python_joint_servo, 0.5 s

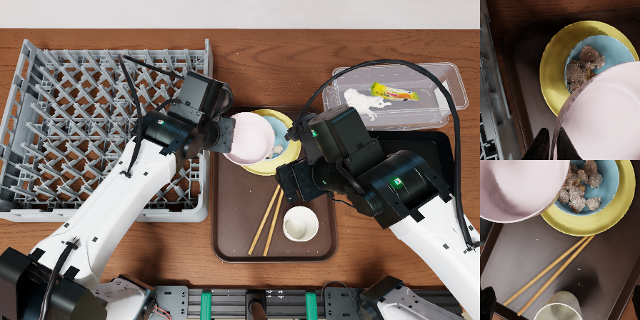R joints 34 73 69 -58 -4 9, 251 -79 208, 35 30 -89, 44 -89 -13, 91. L joints -25 89 70 -41 5 -15, 350 76 164, 42 -27 -86, -23 -95 19, 5. Camera 63 33 793, 33 0 -94, 1 -100 0
right.servo_j([0.588, 1.277, 1.199, -1.014, -0.068, 0.151])
right.gripper.move(0.091)
left.servo_j([-0.440, 1.552, 1.224, -0.723, 0.087, -0.264])
left.gripper.move(0.005)

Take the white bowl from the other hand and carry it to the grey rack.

right.servo_j([0.775, 1.083, 0.925, -1.168, -0.004, 0.008])
right.gripper.move(0.092)
left.servo_j([-0.175, 1.509, 1.346, -0.888, 0.236, -0.040])
left.gripper.move(0.000)
